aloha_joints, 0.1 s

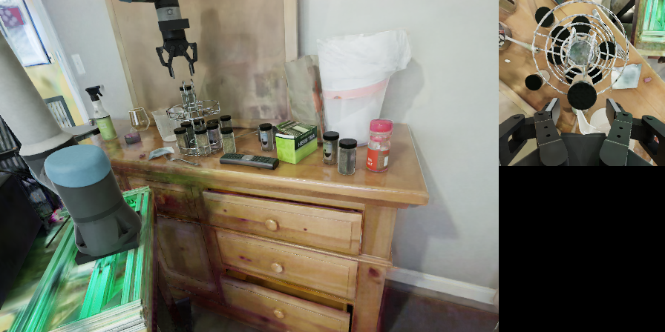R joints -146 -96 97 -91 -90 123, 292 362 281, 0 0 -100, -100 -3 0, 56. Camera 224 -609 355, 24 86 -44, 94 -32 -12
[-2.542, -1.679, 1.701, -1.593, -1.568, 2.138, 0.66]

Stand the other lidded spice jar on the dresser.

[-2.543, -1.677, 1.723, -1.618, -1.568, 2.138, 0.65]
